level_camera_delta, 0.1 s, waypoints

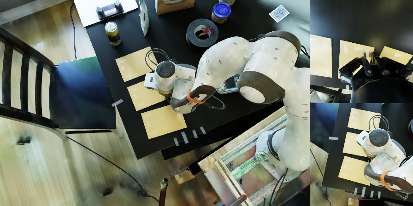R 30 1365 388, 1 100 0, 59 0 -81, 24. Camera 1383, -1 97 25, 100 1 0

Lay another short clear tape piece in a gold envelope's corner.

R501481496500501500501
